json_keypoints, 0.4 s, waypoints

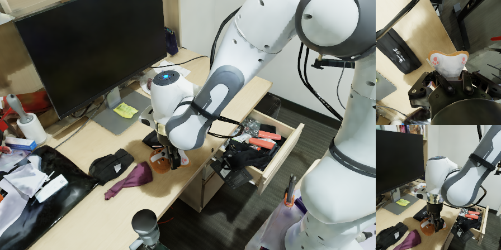R 474 79 77, 0 0 -100, -89 45 0, 60. Camera 44 445 830, 48 -50 -72, -72 -69 0
{"arm": {"points": [474.1, 78.6, 197.5, 509.8, 60.6, 77.5, 438.8, 96.6, 77.4]}}

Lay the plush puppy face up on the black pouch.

{"arm": {"points": [567.2, 8.4, 199.3, 587.1, 7.2, 79.3, 547.7, 9.2, 79.3]}}
